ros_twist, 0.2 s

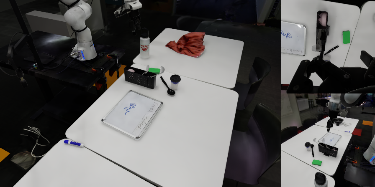R 418 70 389, 15 4 -99, -7 100 3, 88. Camera 943 -1058 929, -30 68 -67, 92 40 0

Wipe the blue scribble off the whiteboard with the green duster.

twist: {linear: {x: 0.131, y: 0.102, z: -0.174}, angular: {x: -0.01, y: 0.12, z: 0.14}}
gripper: {position: 0.088}
